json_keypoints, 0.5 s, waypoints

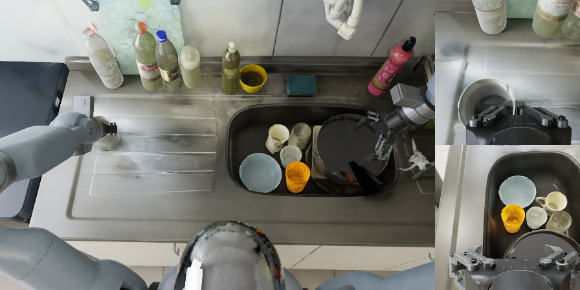R 443 -355 316, -6 40 -92, 100 0 -6, 102. L 533 389 224, 50 0 -87, 1 -100 0, 6. Camera -1 3 1209, 44 4 -90, 4 -100 -3
{"right": {"points": [449.3, -403.2, 425.9, 381.5, -355.5, 319.8, 503.6, -355.3, 312.3]}, "left": {"points": [473.6, 388.4, 328.5, 533.5, 375.8, 224.5, 533.2, 401.8, 224.4]}}

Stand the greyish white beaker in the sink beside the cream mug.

{"right": {"points": [449.3, -403.1, 425.9, 381.0, -355.6, 319.8, 503.9, -355.1, 312.3]}, "left": {"points": [473.9, 387.9, 379.7, 534.1, 378.3, 275.9, 533.8, 398.3, 275.8]}}
